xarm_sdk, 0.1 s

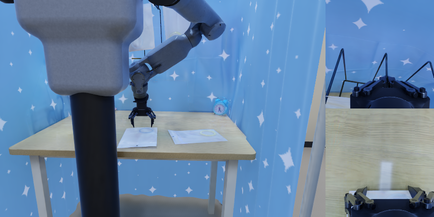R 377 -96 9, 36 3 -93, 9 -100 0, 89. L 616 -163 634, 62 -30 -73, -13 -95 28, 5. Camera -609 -239 339, 97 4 -23, 4 -100 0
right.set_servo_cartesian([377.4, -96.0, 8.8, 179.9, -21.4, 5.4])
right.set_gripper_position(850)
left.set_servo_cartesian([616.1, -163.0, 634.4, 159.3, -38.9, 5.4])
left.set_gripper_position(48)

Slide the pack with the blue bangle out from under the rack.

right.set_servo_cartesian([380.8, -100.3, 34.8, 180.6, -23.5, 5.6])
left.set_servo_cartesian([615.4, -163.5, 609.3, 159.5, -38.7, 5.2])
left.set_gripper_position(0)
